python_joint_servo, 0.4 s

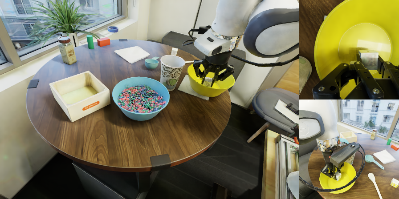R joints -6 -11 3 -139 -14 129 -101, 462 -63 42, 1 -20 -98, -96 -27 5, 30. Camera 409 500 391, 34 -66 -67, -85 -53 9
arm.servo_j([-0.097, -0.196, 0.046, -2.430, -0.244, 2.243, -1.770])
arm.gripper.move(0.030)

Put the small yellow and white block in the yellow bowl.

arm.servo_j([-0.094, -0.239, 0.051, -2.521, -0.263, 2.347, -1.737])
arm.gripper.move(0.000)
